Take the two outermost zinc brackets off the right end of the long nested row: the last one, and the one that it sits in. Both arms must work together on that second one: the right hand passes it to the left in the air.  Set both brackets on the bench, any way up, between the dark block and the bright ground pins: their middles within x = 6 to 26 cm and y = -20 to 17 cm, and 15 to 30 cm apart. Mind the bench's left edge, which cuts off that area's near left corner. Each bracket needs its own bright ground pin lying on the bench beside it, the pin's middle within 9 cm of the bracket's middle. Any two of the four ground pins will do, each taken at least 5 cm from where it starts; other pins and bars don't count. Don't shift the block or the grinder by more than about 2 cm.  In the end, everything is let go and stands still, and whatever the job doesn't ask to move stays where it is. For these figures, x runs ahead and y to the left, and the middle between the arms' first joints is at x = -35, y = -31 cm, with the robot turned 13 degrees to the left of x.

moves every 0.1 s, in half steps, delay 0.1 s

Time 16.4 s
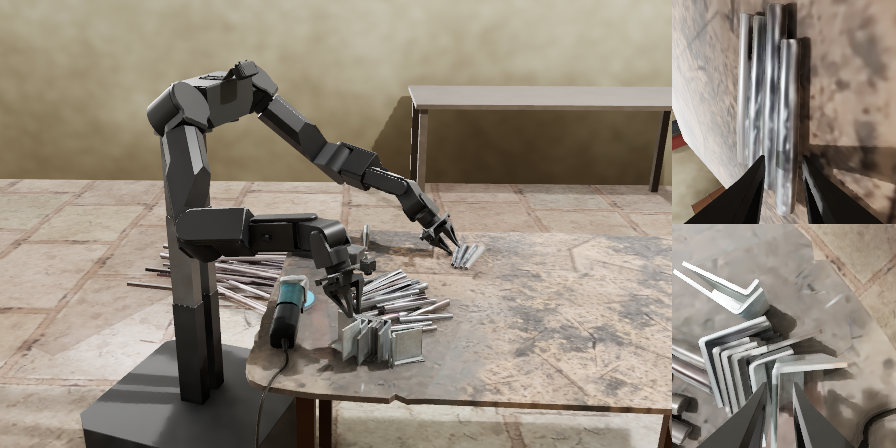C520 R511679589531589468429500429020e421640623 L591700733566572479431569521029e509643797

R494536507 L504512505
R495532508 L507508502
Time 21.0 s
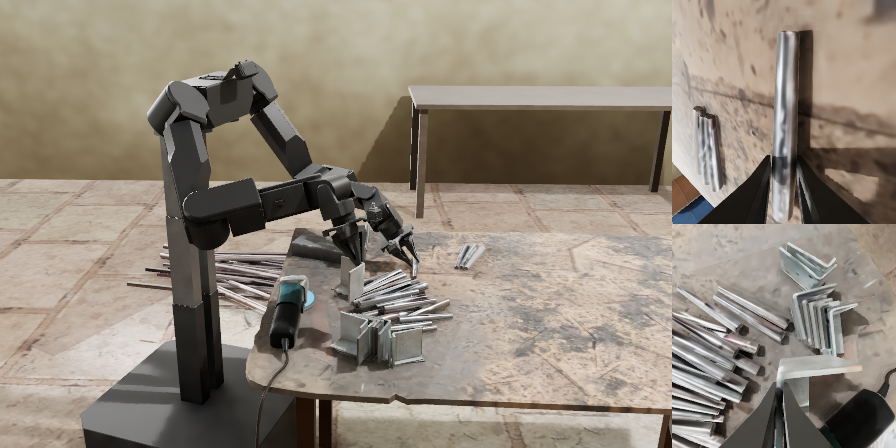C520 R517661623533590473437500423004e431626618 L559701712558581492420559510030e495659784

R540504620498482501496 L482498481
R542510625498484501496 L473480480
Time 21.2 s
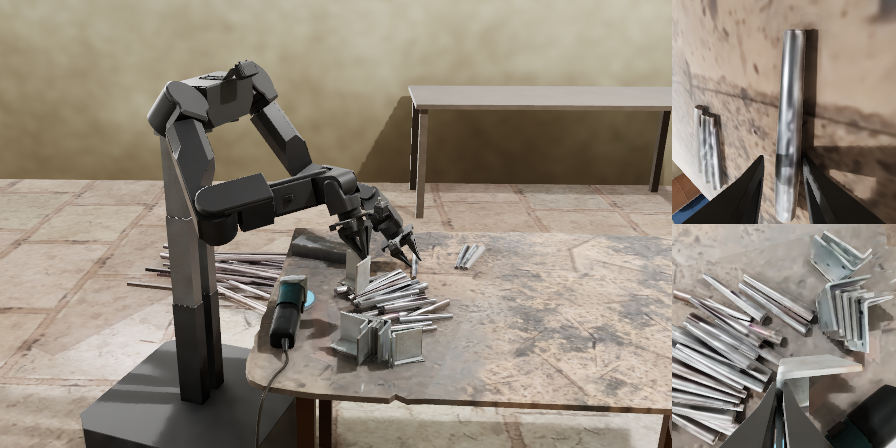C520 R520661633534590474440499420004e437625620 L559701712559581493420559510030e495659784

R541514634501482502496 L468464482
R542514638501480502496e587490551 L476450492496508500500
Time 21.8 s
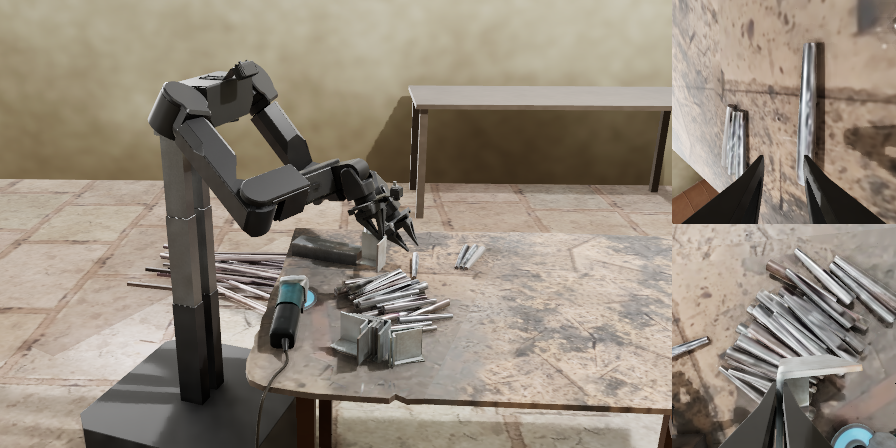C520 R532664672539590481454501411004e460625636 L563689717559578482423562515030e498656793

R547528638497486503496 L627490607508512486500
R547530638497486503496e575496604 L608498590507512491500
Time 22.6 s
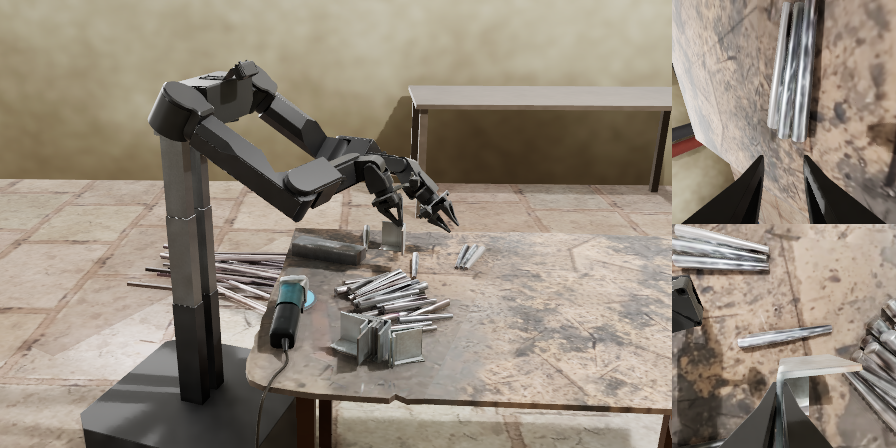C520 R547677715543589487470500405004e477632670 L590685739565572475432570523030e510640808

R496584501500504506496 L501510504
R496556508 L501506502
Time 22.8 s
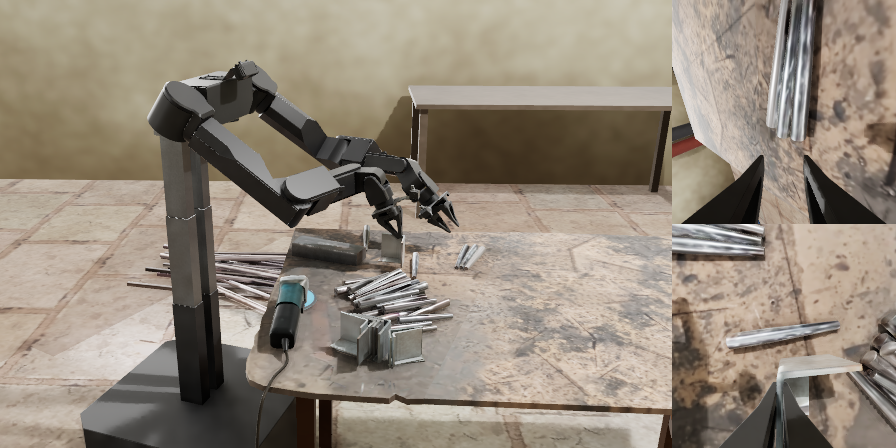C520 R547683713542589485469499405004e476635671 L591686740565572476432569524030e510640808

R493538515
R495522517
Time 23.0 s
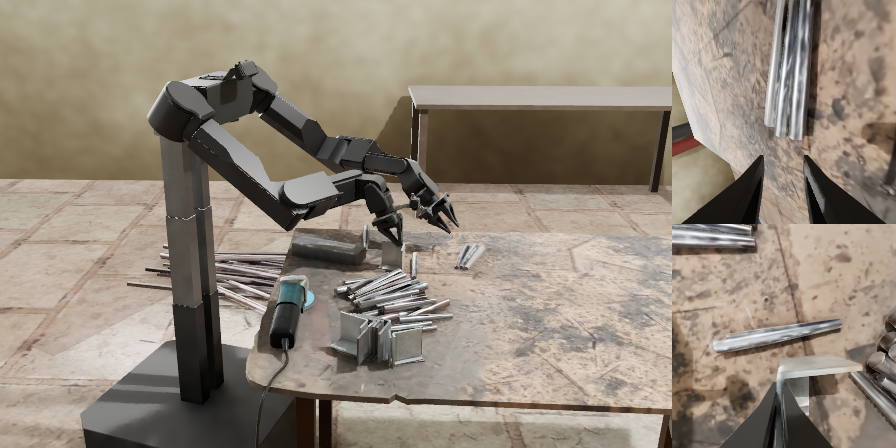C520 R548687713542589485468500405004e475638672 L591686740565572476432569524030e510640808

R492520514
R492518512 L499502496
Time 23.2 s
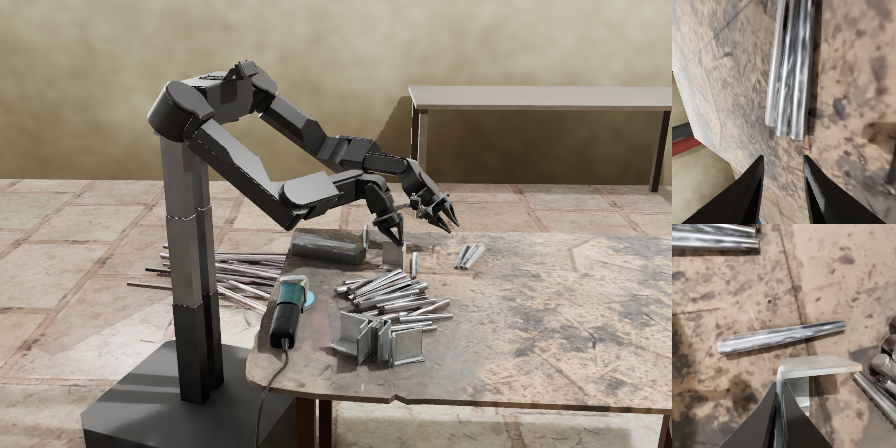C520 R548687713543589485468500405004e475638672 L591686740565572476432569524030e510640808

R492520512
R492520512
R492520512
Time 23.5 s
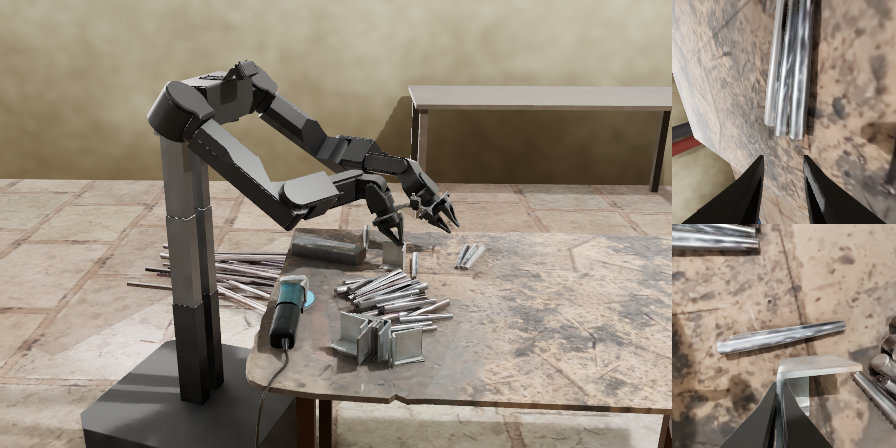C520 R548687713543589485468500405004e475638673 L591686741565572477432569524030e510640808

R489518510
R489518506
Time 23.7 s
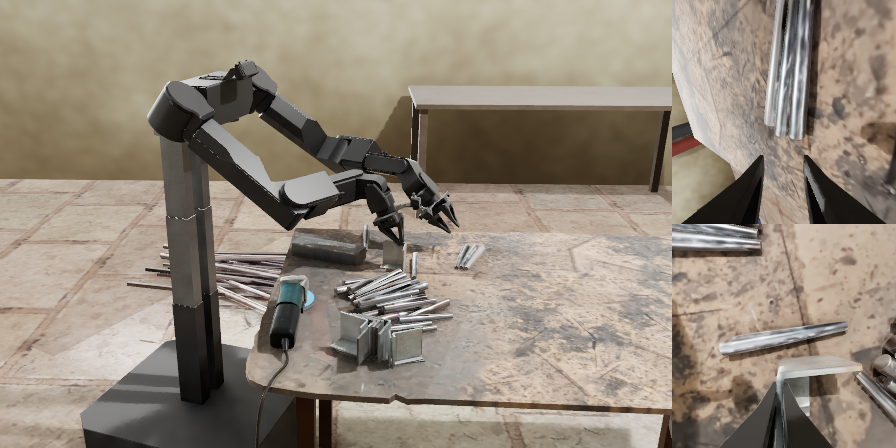C520 R548687714543589485468500405004e475638673 L591686741565572477432569524030e510640808

R491516503
R491514503
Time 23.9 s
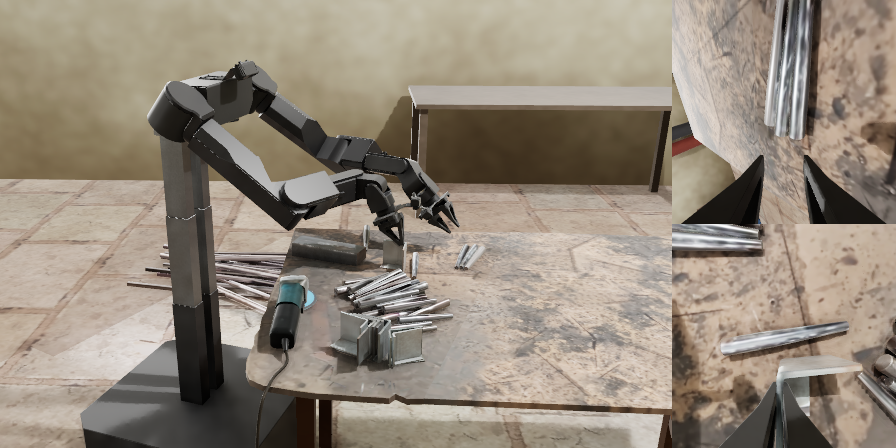C520 R548687714543589486468500405004e475638673 L591686741565572477432569524030e510640808

R491514503
R491514503
R491514503
R491514503
R491514503
R491514503
R491514503
R491514503
R491514503
R491514503500500504520 L499500498
R491514503500500504520 L499500496
R494510502501500502516 L498502494
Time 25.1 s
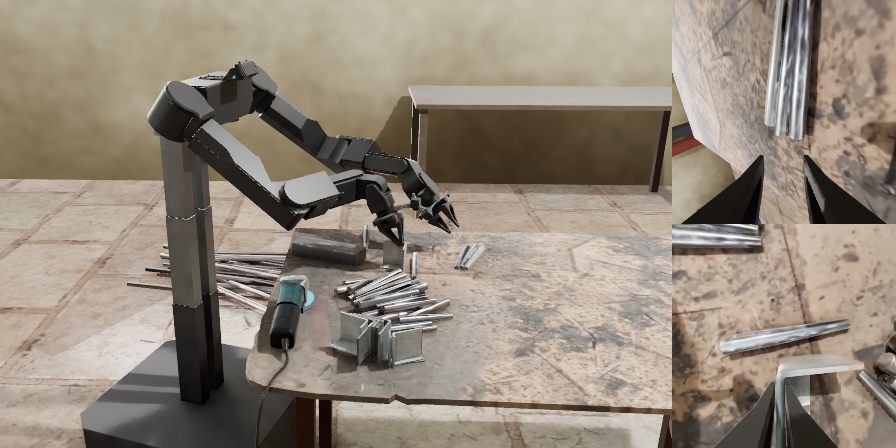C520 R546690715540591486468500405021e474639674 L591686741565572477432569524030e510640808

R508490497 L497502492
R511470496 L495502487
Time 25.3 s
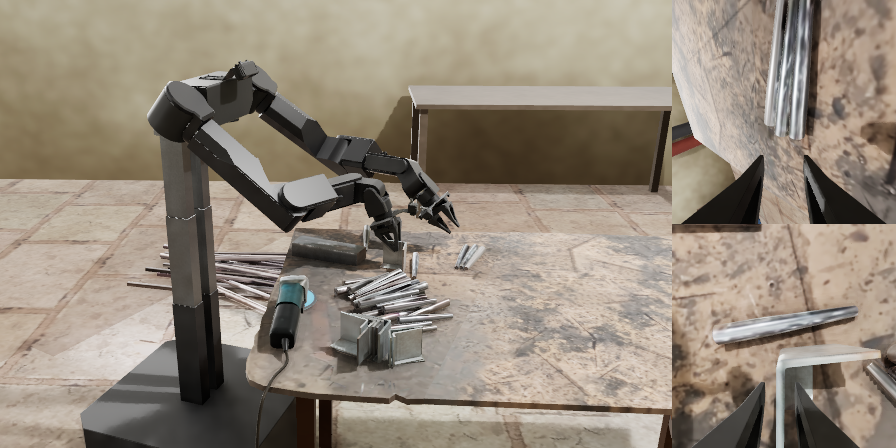C520 R546691715539591486468500405023e474640674 L591686741565573477432569524030e510640808

R509458495 L492504479
R507426491 L491506471
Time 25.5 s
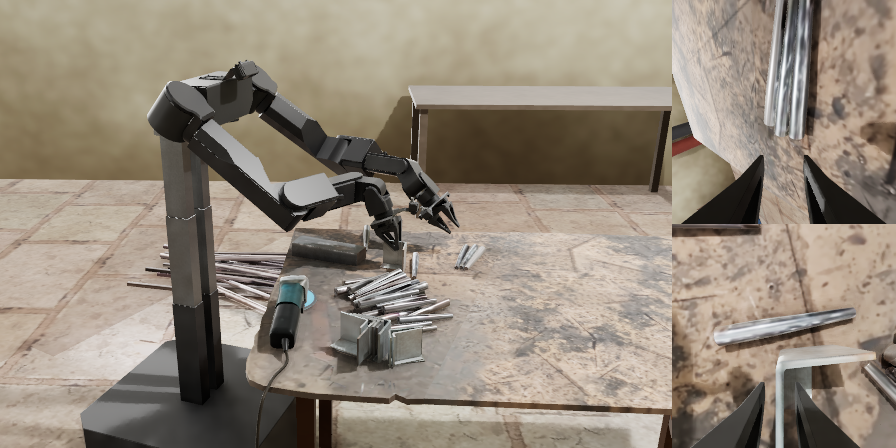C520 R547688714539591486467500406023e475638674 L591687740565573477432569524030e510640807

R500400496 L490508467
R489408447497498491500 L491512471
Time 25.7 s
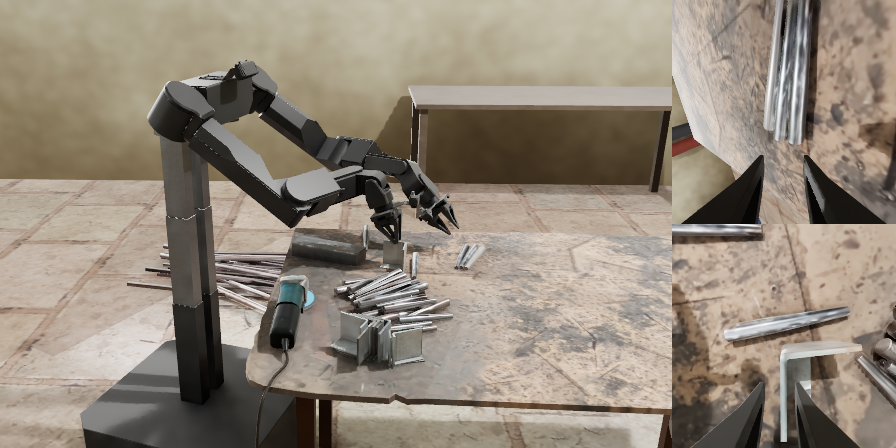C520 R545680716537592487467500406023e477633671 L590687738565573476432569524030e510640806

R473432399496504489500 L494514472
R449466363496508495500 L498518477
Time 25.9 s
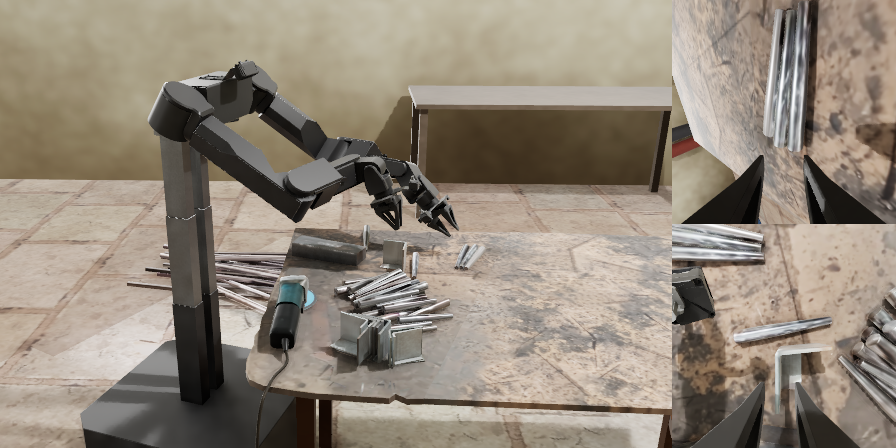C520 R543673707540591486465501406023e476629663 L590688737565572477432569524030e510641804

R445468363496508495500 L499520479
R446460373497506492500 L503520484
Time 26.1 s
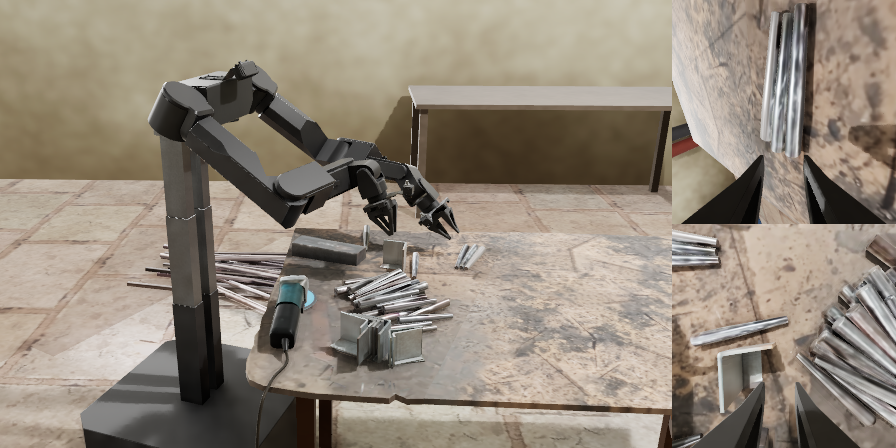C520 R537672692539591482461499408023e470628651 L591690735565572477432569524030e510641803

R450456376499504492500 L503520484
R446462373500506494500e421468395 L501516485
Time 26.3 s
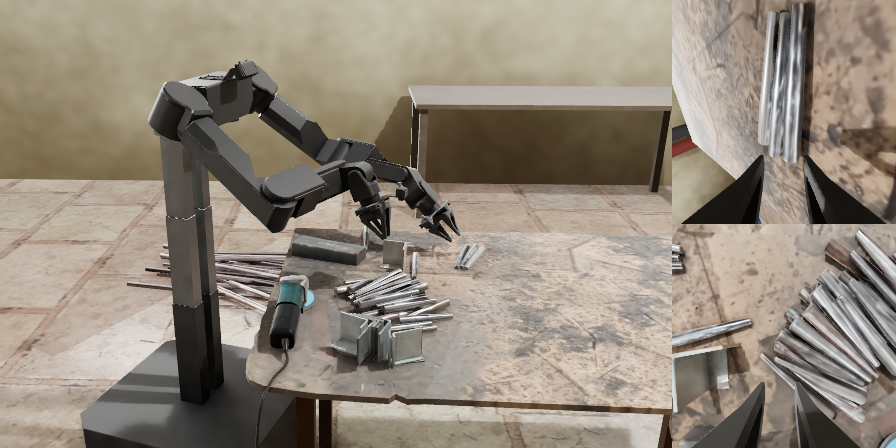C520 R532669679540590480459498409023e463625640 L591692735565572477432569524030e510641802

R445464369500510494500e413468402 L498512484
R447466368497508492500 L497506486
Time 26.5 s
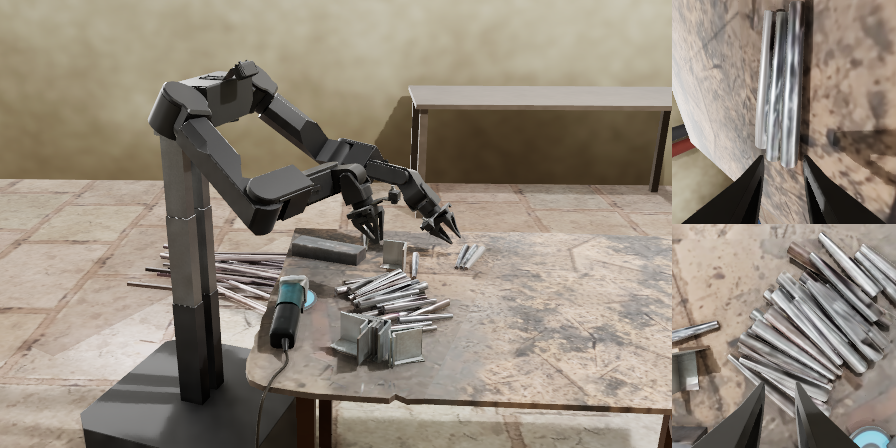C520 R526668666538590479456498410023e455623631 L592693735565573477432569524030e510641801

R450470371499508492500 L497502486
R442488372500512496500 L497498486
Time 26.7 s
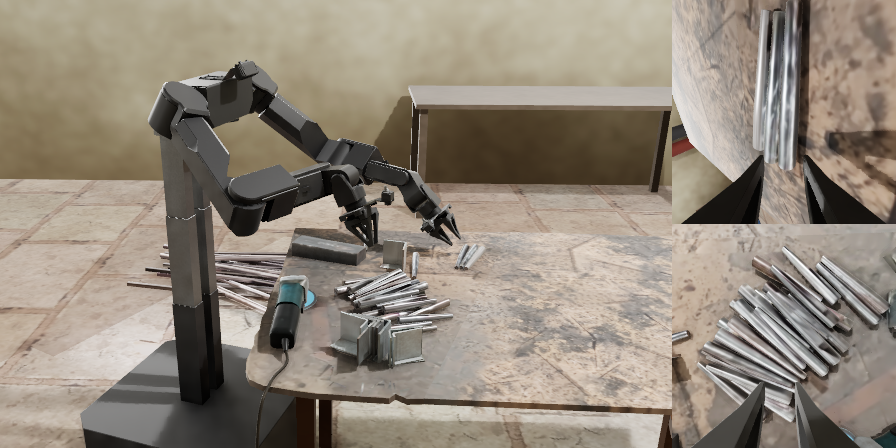C520 R524665656540589477454498411023e448621624 L592694735565573478431569524030e511641800

R439494371500512496500 L495498487
R441492370500510494500 L495500487
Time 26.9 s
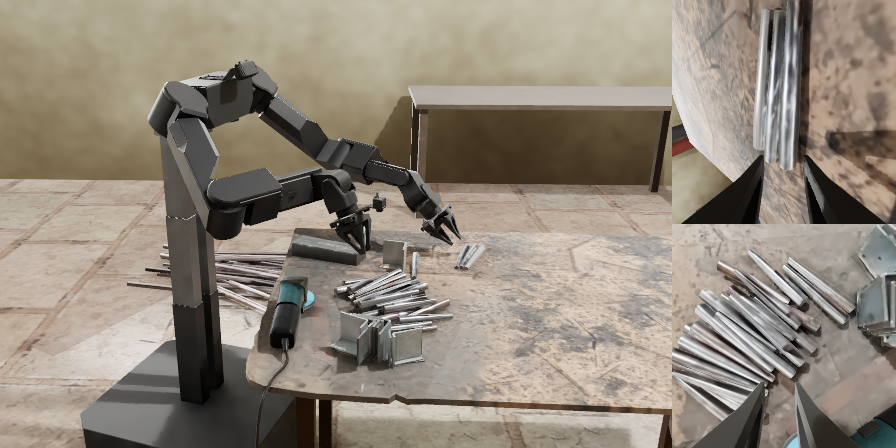C520 R517665640540588476451499413023e434620617 L592694735565573478431569524030e511641800

R442490366498512494500 L495500487
R441494364497514497500 L496500489
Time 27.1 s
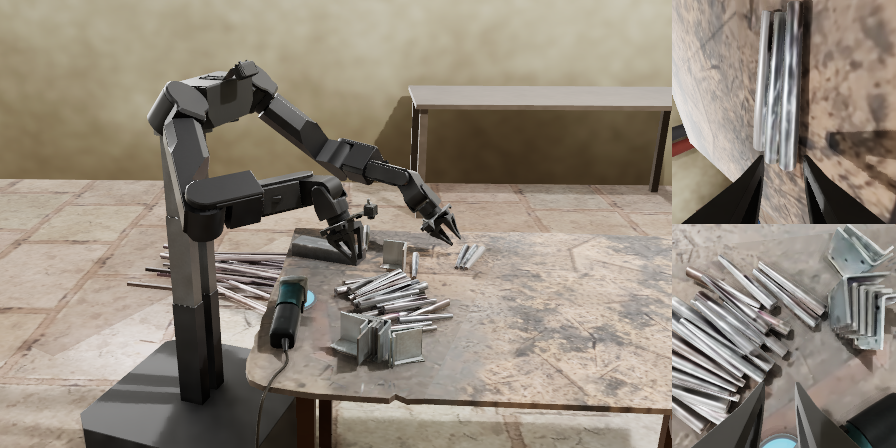C520 R511665628541588475449500414023e424619613 L591694734565573477431569524030e511641800

R445494363496514495500 L498500494
R452508377497514497500
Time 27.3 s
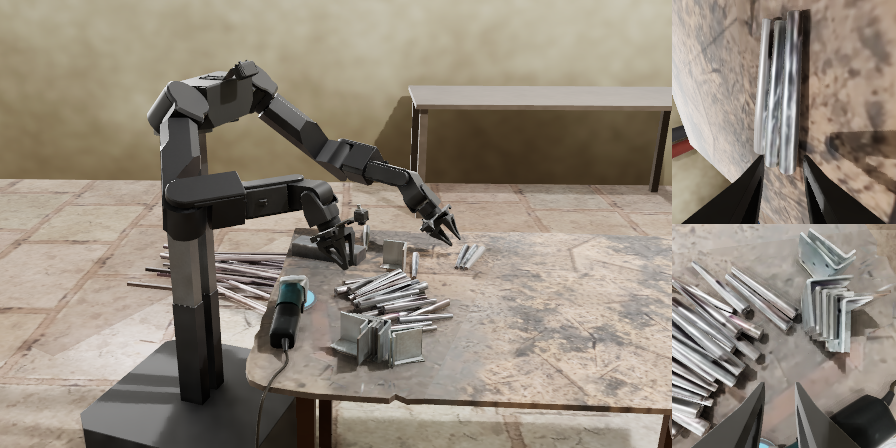C520 R507664616542587474447500415023e415617610 L591694733565573477431569524030e511641800

R460518393497514499500
R487538441500508500500
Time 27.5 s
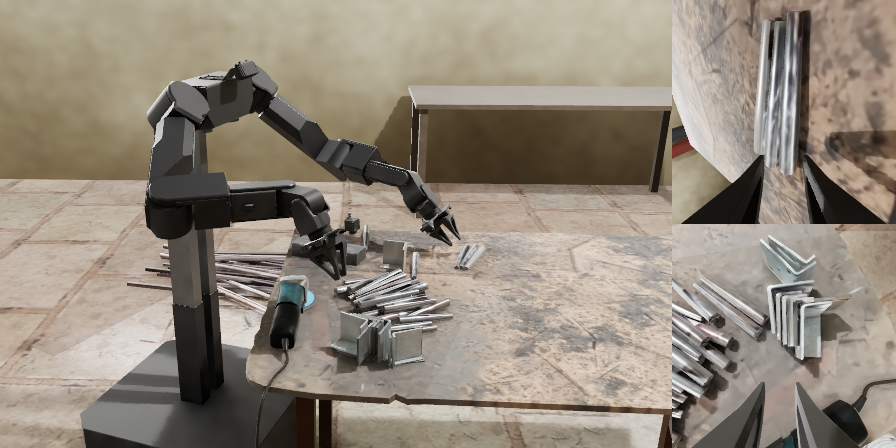C520 R502666605541587471443499418023e410616609 L591694733565573477431569524030e511641800

R502552471498506501500e500536513
R509548497e509538514
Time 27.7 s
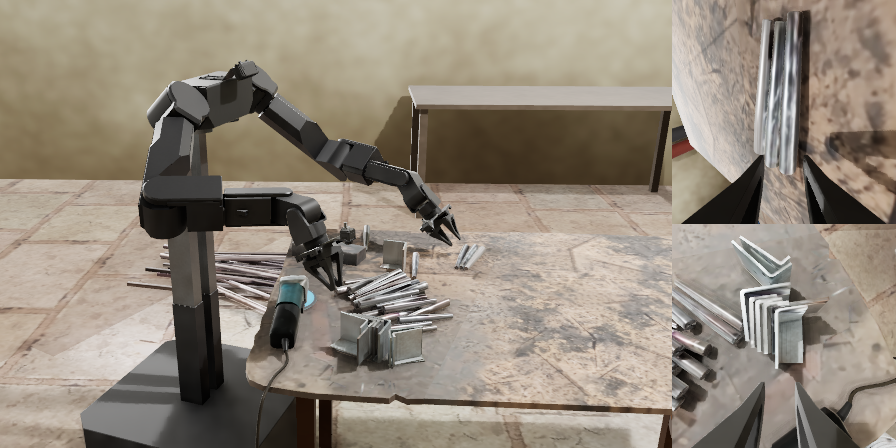C520 R502669601540586470442498419023e409617609 L591694733565573477431569524030e511641800

R511536507
R505510496
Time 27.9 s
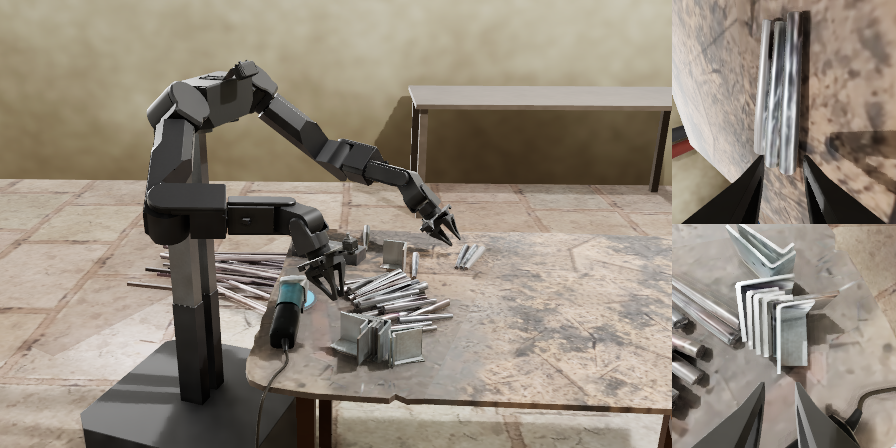C520 R503675603540587470442498418023e410621611 L591694733565573477431569524030e511641800

R499500492
R497498492
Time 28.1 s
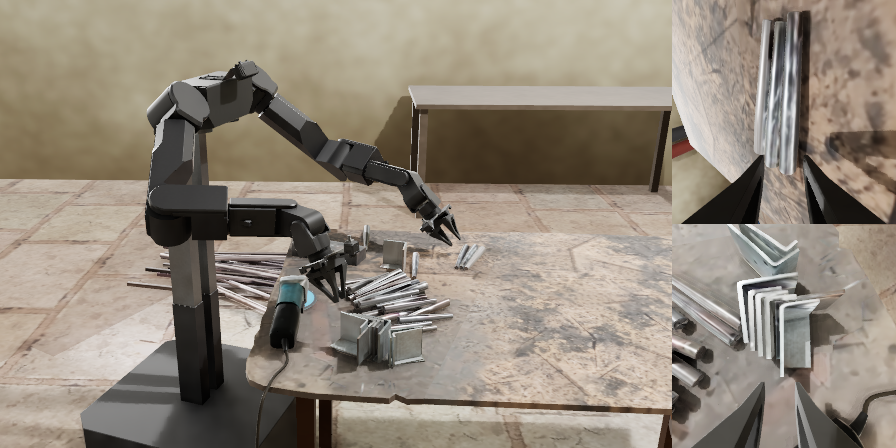C520 R503675602540587470442499419023e410622611 L591694733565573477431569524030e511641800

R498496494
R498496494
R498496494
R499498496
hold
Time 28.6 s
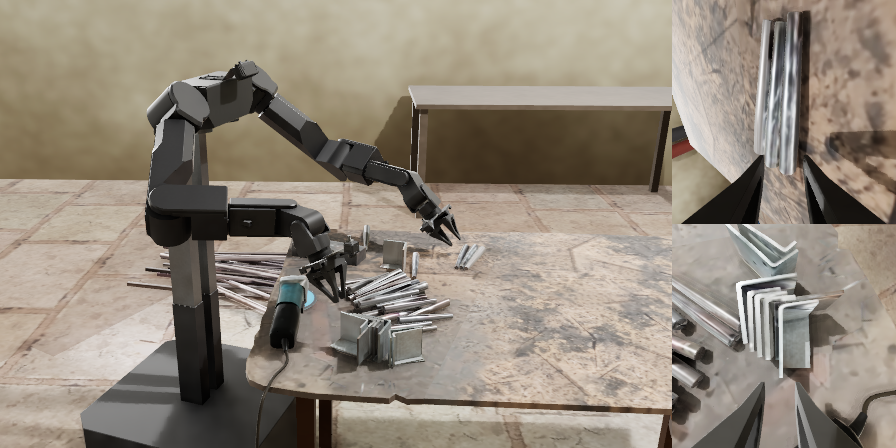C520 R503675602540587470442499419023e410622611 L591694733565573477431569524030e511641800

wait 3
R503506501 L502506495
R503514501 L506510487
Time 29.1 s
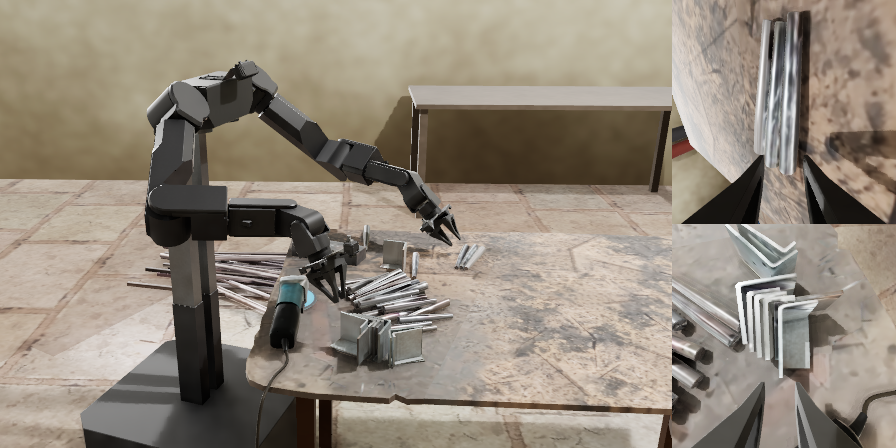C520 R504675602541586470442499419023e410622611 L591693733565572476432569524030e511641799

R500520500 L506518483
R500524500 L510520481
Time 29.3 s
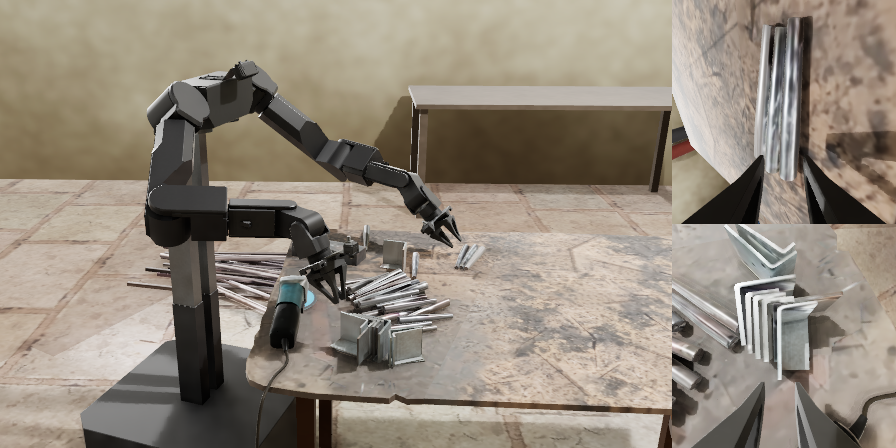C520 R503677601540586469441498419023e410622611 L592695731565572476432569524030e511641797

R503522503 L512520485
R503522503 L509518490
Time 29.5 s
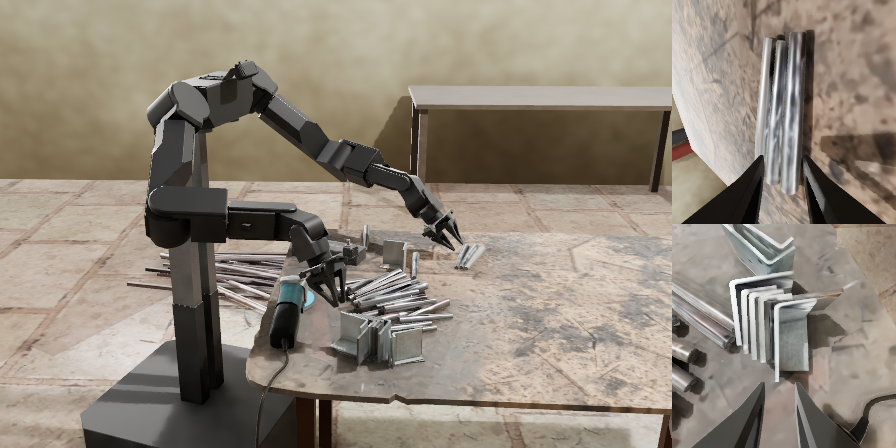C520 R503679602540586469442498419023e410623611 L593697728565572476432569524030e512640794

R504522500 L507518495
R504522500 L508518497
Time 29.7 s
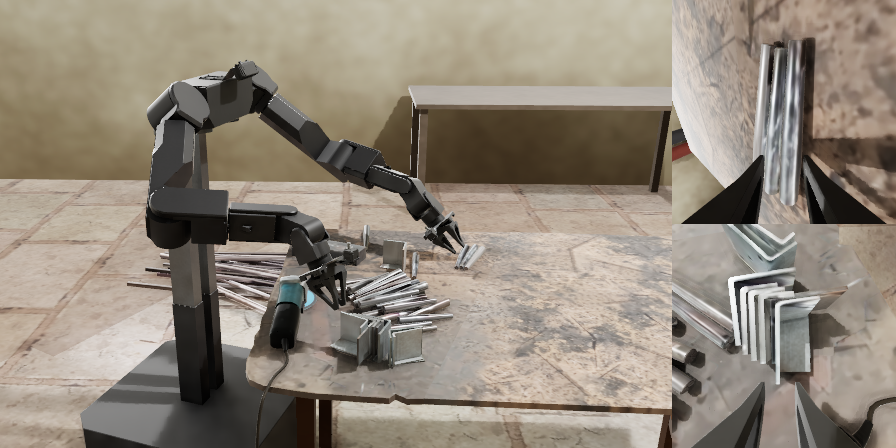C520 R504680601541586469442498419023e411624612 L593698727565572476432569524030e512640792

R504526500 L506516504
R504530500 L503512508
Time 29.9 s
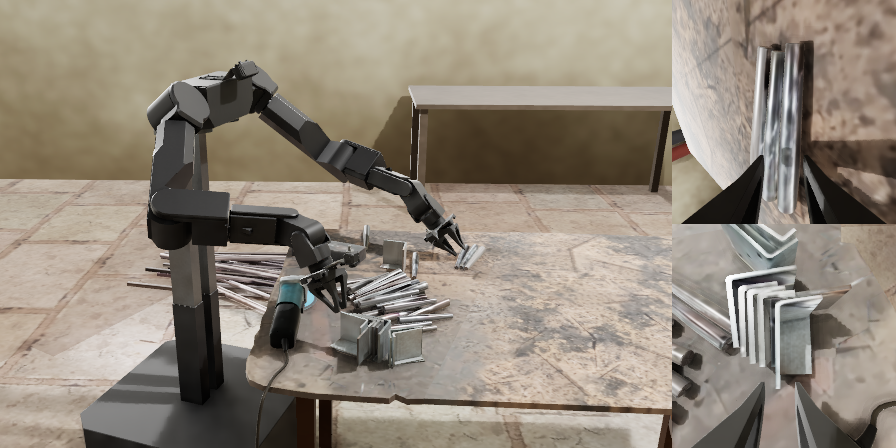C520 R504681601541586469442498419023e411624612 L594699727565572476432569524030e512639791

R504532499 L505508509
R504534499 L505510509
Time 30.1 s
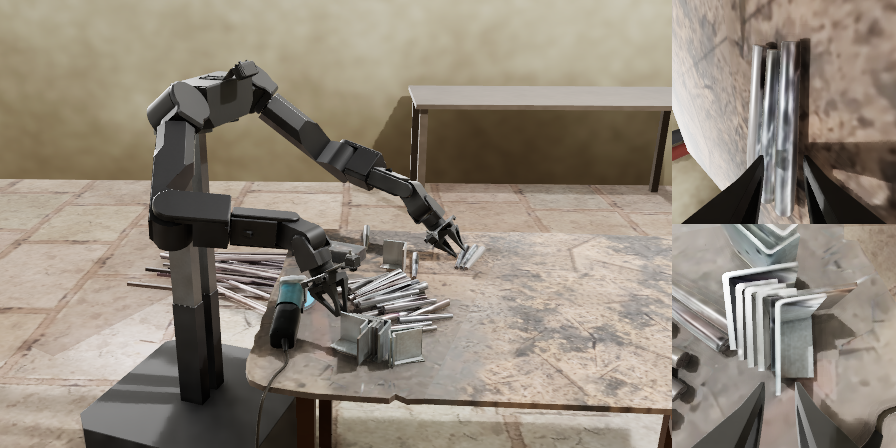C520 R505685601541586469442498419023e412626613 L594700727565572476432569524030e512639790

R504530499 L509510507
R502526499 L510508503
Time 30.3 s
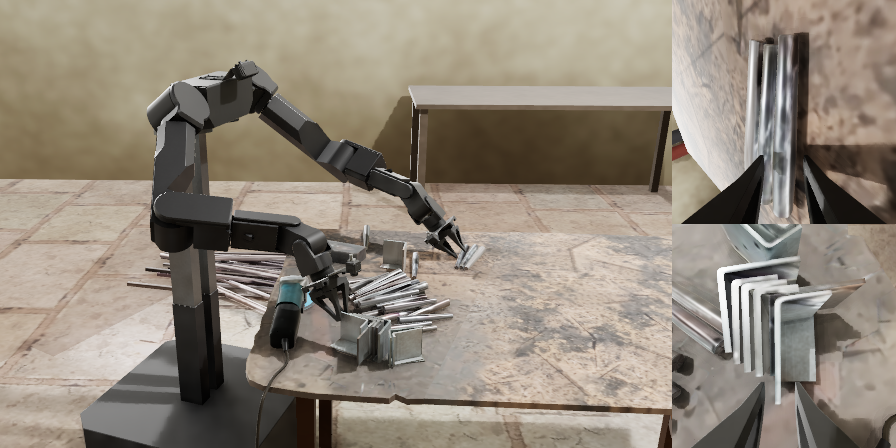C520 R505687601541586469442498419023e412627613 L595701728565572476432569524030e512639790

R503516501502500499477 L504512505503500501493
R501510502502500499477 L501514508503500501493
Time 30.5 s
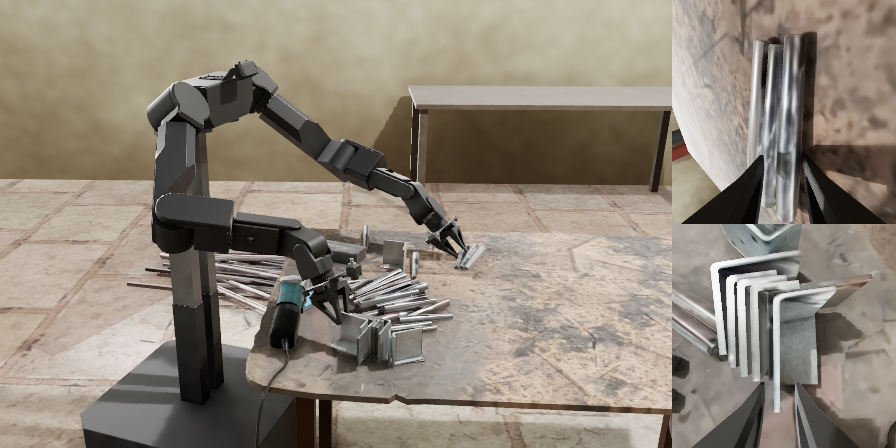C520 R505689600541586469442499419010e413628614 L596701727565572476432569524028e513638789

R501504502501500502490 L499514509503498501472
R501504502 L498508507500498500476
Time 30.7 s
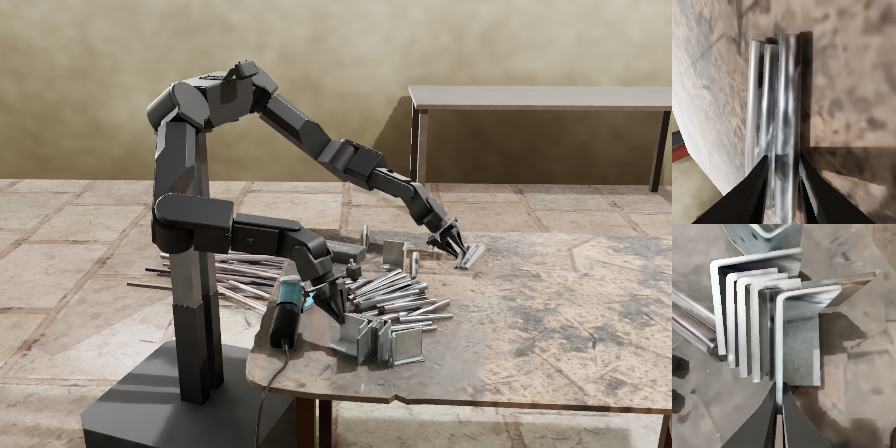C520 R505689601541586470442499419003e413628614 L595701727565572476432569525021e513638788

R503502501 L498506505500498500482
L498504505501500502482
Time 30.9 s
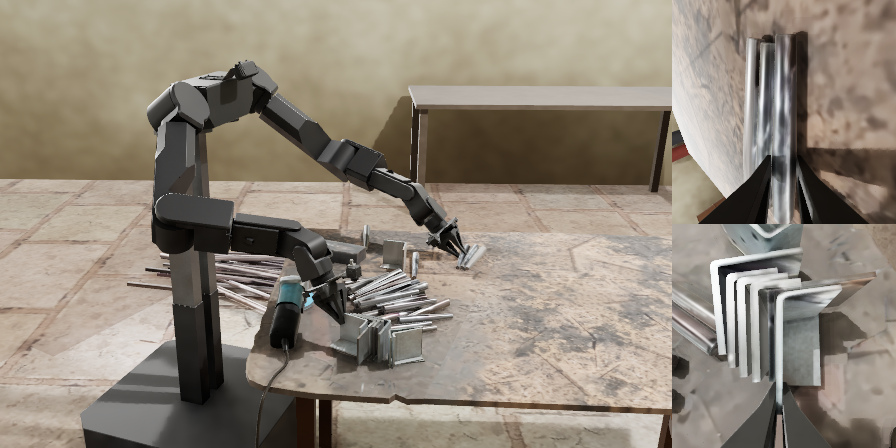C520 R505689601541586470442499419003e413628614 L596702728565572476432569525019e513638788

R501504502 L500504504501500502482
R499490498 L498494507
R498474494 L495486508
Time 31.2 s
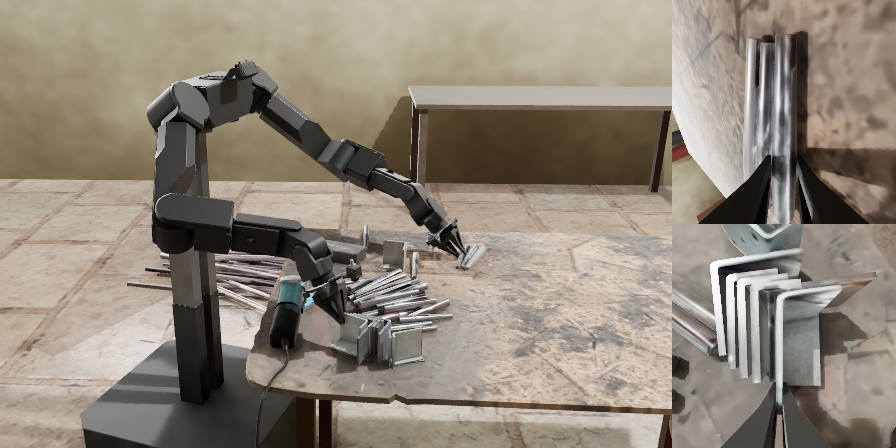C520 R505689601541586470442499419003e413628614 L595702728565573476432569525019e513638788

R493448494 L489472510
R493424494 L488460515
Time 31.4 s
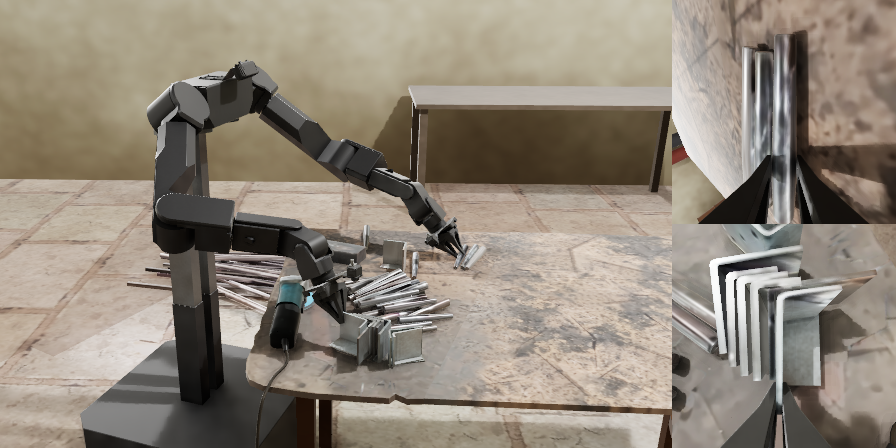C520 R504688601538588472441499419003e412627613 L593701726563574477431567528019e512639790

R495394493495498493497 L493456522496498495490
R497372491495498491497e473456480 L495462521496498495490
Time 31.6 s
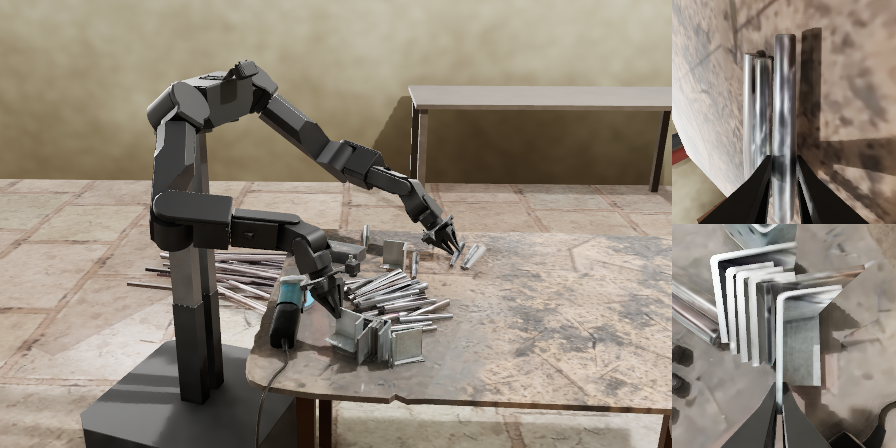C520 R502681600536589471440499420003e411624612 L591698728563574477431567527019e511640793

R502396499497496491497e478468487 L500472513494498496490
R507424502496496489497 L505480509
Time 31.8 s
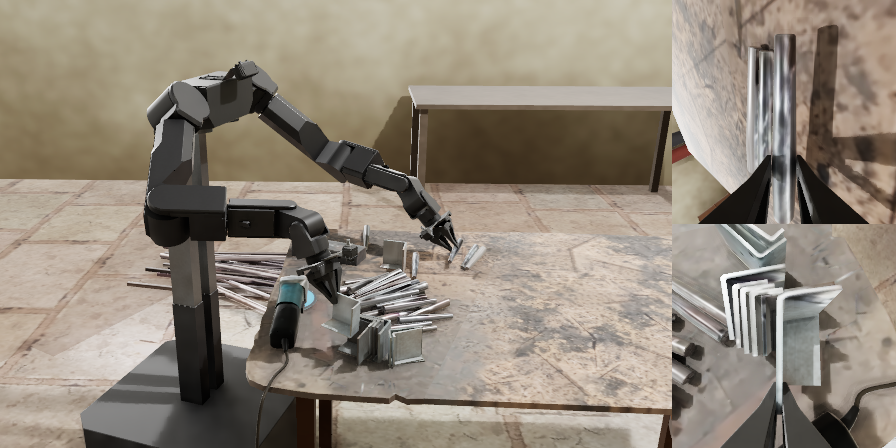C520 R502672600538588471440499420003e409621610 L590696728564573476432568527019e511641795

R505454502498496494497 L507488512
R504466499496498495497 L508492516
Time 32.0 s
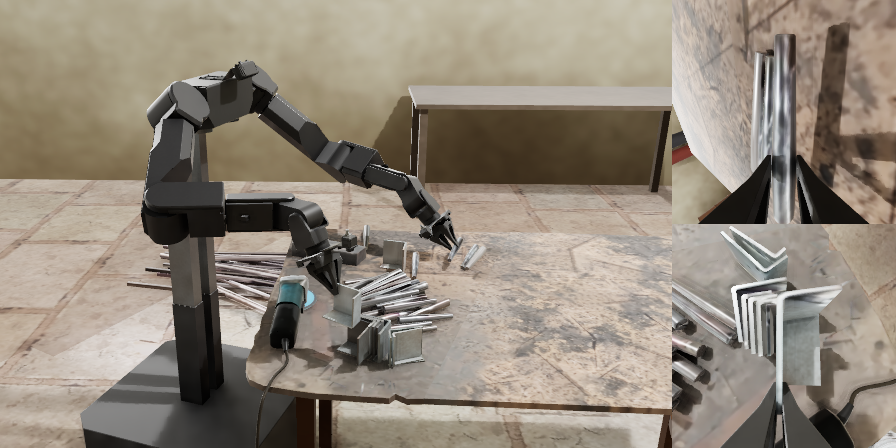C520 R502670601538588472441500419003e409620610 L590696727564573476432568526019e511641795

R504472494496498495497 L508492516
R504476499496498495497 L508492516
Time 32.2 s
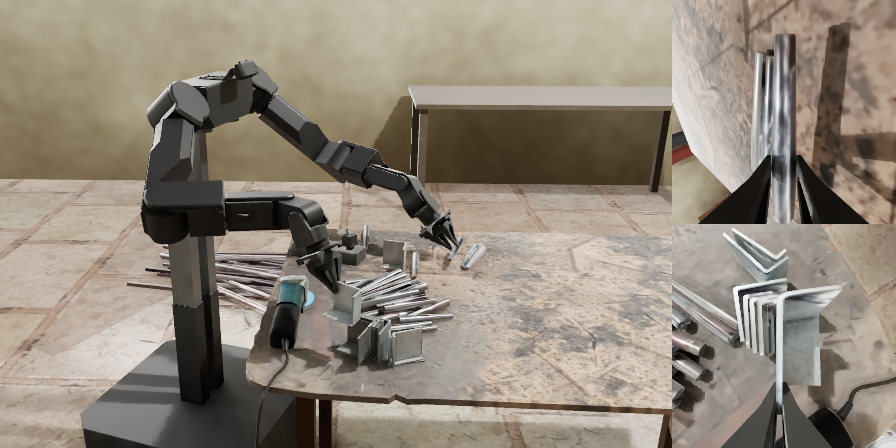C520 R502670601538588472441500419003e409620610 L590696728564573476432568526019e511641795

R503474497496498495497 L507492514
R504476499496498495497 L505494509
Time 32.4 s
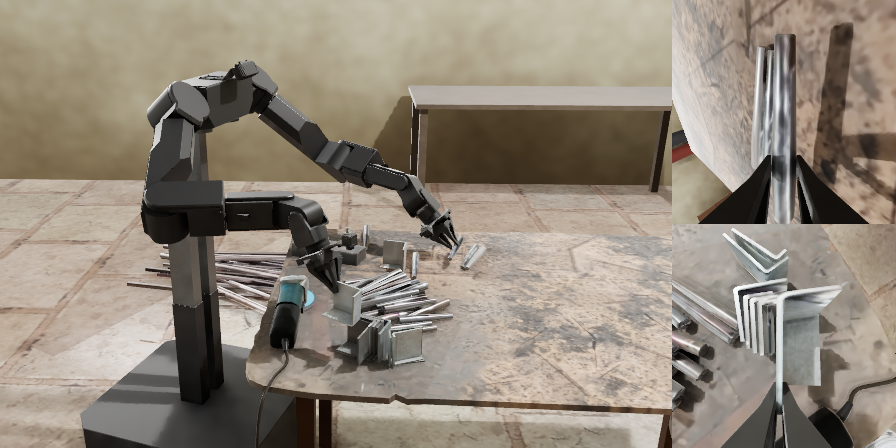C520 R502669601538588472441500419003e409619610 L590695729564573476432569526019e511641796

R503480497
R504490499
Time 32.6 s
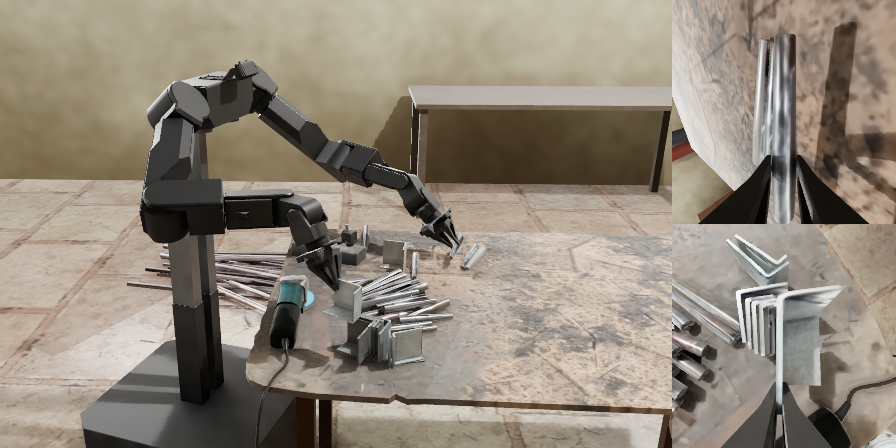C520 R502667601539587471442500419003e408619610 L591695730565572476432569525019e511641796

R501494497
R501494497
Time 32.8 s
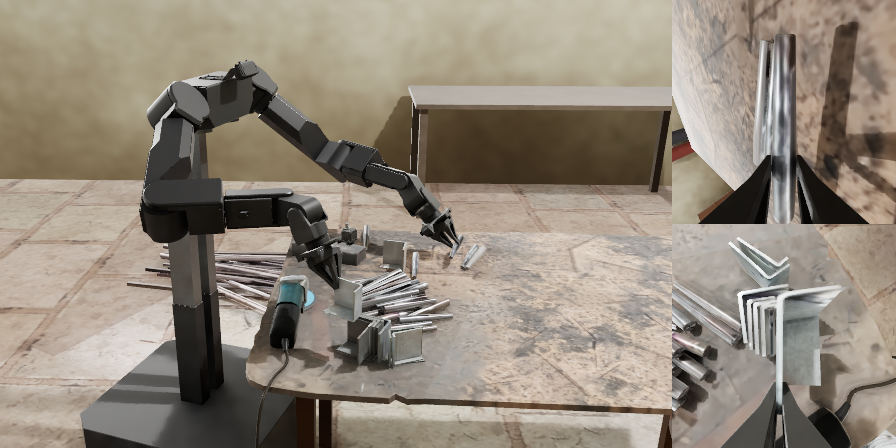C520 R502667601540587471442499419003e408619610 L591695729565572476432569525019e511641796

R501496497
hold
hold
